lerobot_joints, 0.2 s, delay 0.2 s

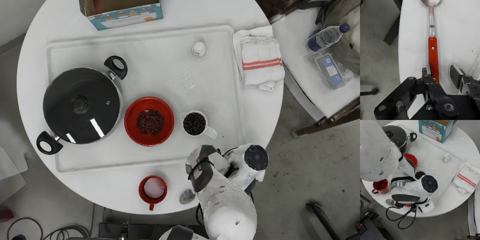R joints -29 43 0 -125 12 155 16, 415 -204 15, -14 20 -97, 82 57 0, 36. Camera 456 -77 1485, 8 1 -100, 4 -100 0
{"j1.pos": -28.6, "j2.pos": 42.9, "j3.pos": 0.3, "j4.pos": -124.8, "j5.pos": 12.0, "j6.pos": 155.0, "j7.pos": 16.3, "grip.pos": 41}

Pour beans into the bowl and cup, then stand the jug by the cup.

{"j1.pos": -28.4, "j2.pos": 42.7, "j3.pos": 0.2, "j4.pos": -125.2, "j5.pos": 12.0, "j6.pos": 155.2, "j7.pos": 16.4, "grip.pos": 41}
